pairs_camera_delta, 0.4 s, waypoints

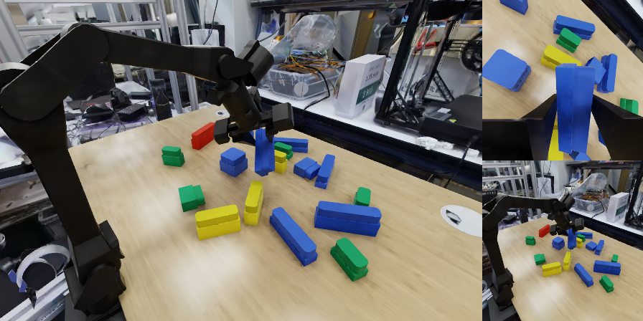R 53 -49 567, 41 47 78, 91 -16 -38, 38. Camera 414, -4 -83 -55

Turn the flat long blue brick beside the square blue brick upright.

position x=-10 y=+24 z=+33 rotation rx=-16.2 ry=-6.7 rz=-33.1 grip=-4
